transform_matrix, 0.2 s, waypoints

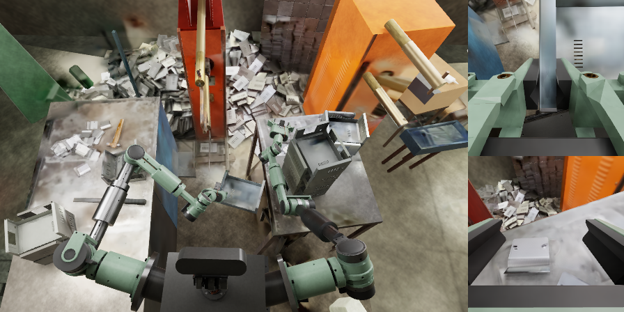R 869 -308 67, 85 -20 -49, -26 -96 -6, 75. L 411 28 85, 44 -12 -89, -26 -97 0, 12. Camera -104 -48 1385, 49 1 -87, 3 -100 1
right matrix: 0.460 -0.256 0.850 0.869 -0.175 -0.965 -0.195 -0.308 0.870 -0.059 -0.489 0.067; gripper: 0.075
left matrix: 0.860 -0.258 0.440 0.411 -0.230 -0.966 -0.118 0.028 0.456 0.000 -0.890 0.085; gripper: 0.012

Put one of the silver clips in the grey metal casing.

right matrix: 0.612 -0.173 0.772 0.868 -0.100 -0.985 -0.141 -0.286 0.785 0.008 -0.620 0.029
left matrix: 0.855 -0.264 0.446 0.411 -0.232 -0.964 -0.127 0.028 0.463 0.005 -0.886 0.085; gripper: 0.000
